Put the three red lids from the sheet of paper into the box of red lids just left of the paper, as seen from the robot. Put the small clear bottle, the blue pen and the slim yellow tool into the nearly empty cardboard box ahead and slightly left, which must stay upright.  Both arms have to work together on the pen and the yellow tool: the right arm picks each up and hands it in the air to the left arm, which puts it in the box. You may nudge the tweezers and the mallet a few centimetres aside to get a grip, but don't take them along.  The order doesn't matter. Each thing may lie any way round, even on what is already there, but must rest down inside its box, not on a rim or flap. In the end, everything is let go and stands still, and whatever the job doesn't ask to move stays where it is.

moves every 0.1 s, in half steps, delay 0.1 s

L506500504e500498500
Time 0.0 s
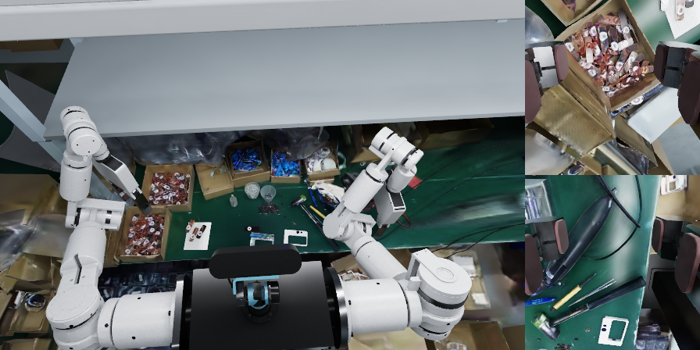C559 R603791371501600500506500400101e559745348 L377763378501600493581495442102e354720348

R504500500 L529502512502500496500e502498502
R504500500 L555504524506502494500e500494502
L578506533509502493500e500488504
L598508537509502489500e502484506
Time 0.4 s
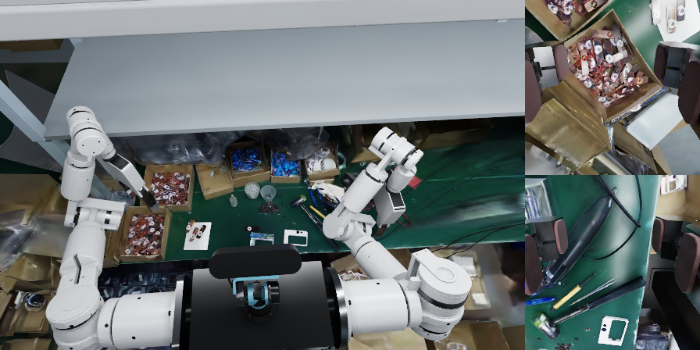C559 R603791371501600500506500400101e559745348 L385764382504600496581495441102e354719348

L616510536509504487500e502482506
L630512531507504486500e501478508
L641516521505504484500e501476508
L646518512503502482500e502478506
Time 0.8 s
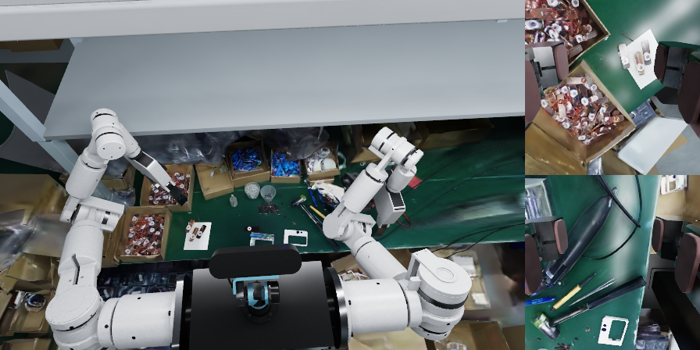C559 R603791371501600500506500400101e559745348 L412766390515599503578490438102e353715350

L646520498501502482500e502478506
L643520485499502480500e502478506
L634522477497502482500e502480504
L622522470495500484500e504480506
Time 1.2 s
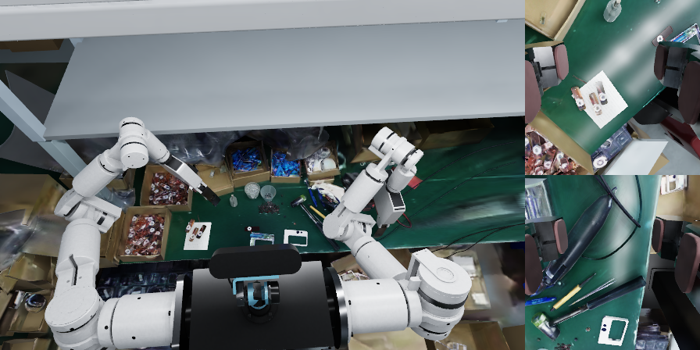C559 R603791371501600500506500400101e559745348 L444770390529596504575479437102e353710351

L607520465493500484500e502484504
L588518466493500486500e502488502
L572516469493498489500e504490504
L552512475495498492500e504492502
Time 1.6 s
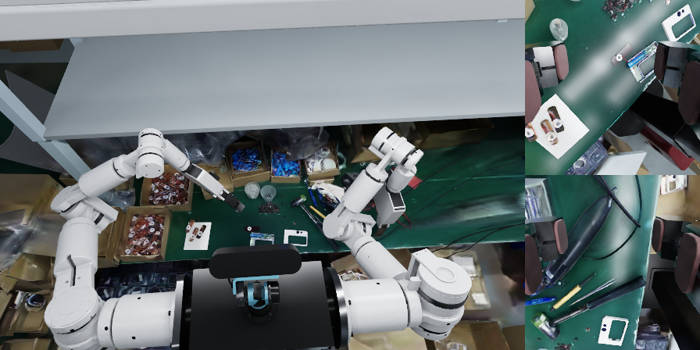C559 R603791371501600500506500400101e559745348 L466774384540592500572468438102e354706352

L529506484496500496500e502496502
L511502493e504498502
L506500496
L504500496
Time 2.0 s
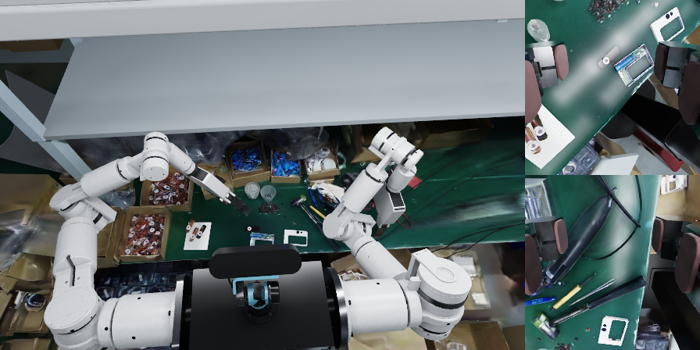C559 R603791371501600500506500400101e559745348 L471775382543590499571465439102e354705352

L504500496
L504500496
L502500496
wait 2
R500500504e500500500
R501500512502506498500e500502498
R500502524504512496500e498506496
R498504534506514496500e496508494
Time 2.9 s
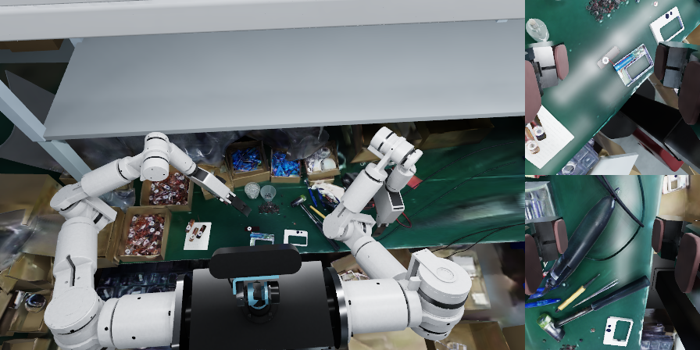C559 R603791373501600501502501400101e559745347 L471775381543590498571465439102e354705352

R497504542508516495500e497508492
R493504550510520495500e495510490
R486504553510522497500e495510490
R482506555510524499500e497510490
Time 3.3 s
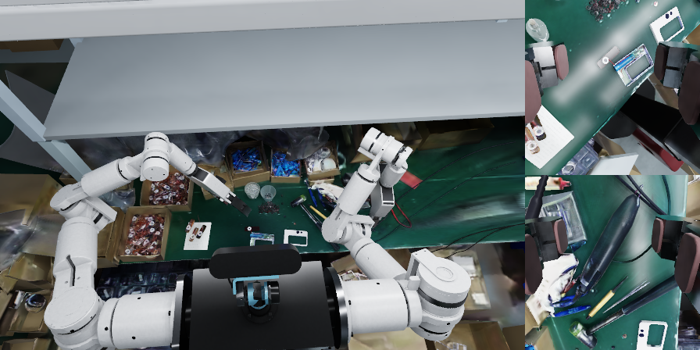C559 R602792383506600508487508401101e558747345 L471775381543590498571465439102e354705352

R476506557512524501500e495512488
R470506554512522501500e495512488
R469506550512522503500e495512488
R469506546510520503500e497510490
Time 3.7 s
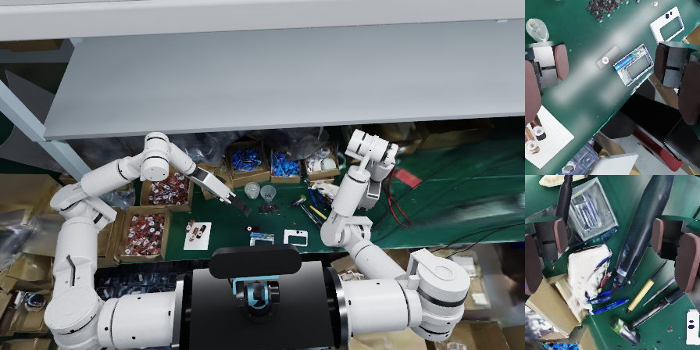C559 R596793396507599516468517407101e557750343 L471775381543590498571465439102e354705352

R469506540508518503500e497508492
R472504532508514505500e497508492
R477504521506510504500e498506494
R487502511502506502500e500504496
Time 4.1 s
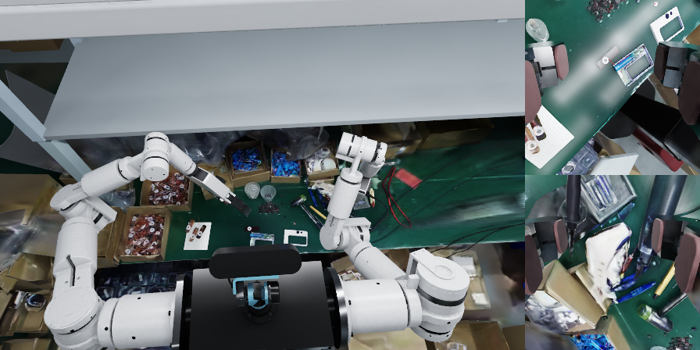C559 R590794404506598521456522413101e557751341 L471775381543590498571465439102e354705352

R496502504e500500500
hold
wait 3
R494502498e500500498
R477508488496508504500e498504496
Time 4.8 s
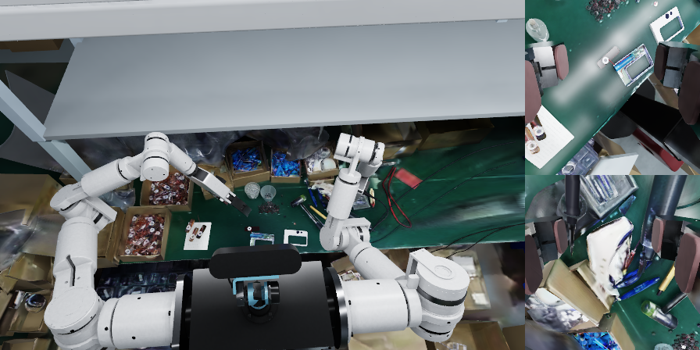C559 R588795405506598521455522414101e557752341 L471775381543590498571465439102e354705352

R457516477491514507500e498504494
R444522466489518509500e497508490
R437524456487522511500e497510488
R437526450485522509500e497510488
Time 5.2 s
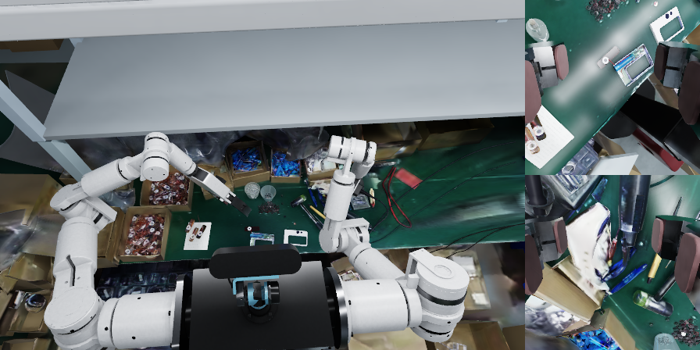C559 R578798399502599514443513419101e556753339 L471775381543590498571465439102e354705352

R443524448484522507500e497510488
R453520451484520505500e497508490
R467514460488516501500e497508492
R480508475494508500500e498506494
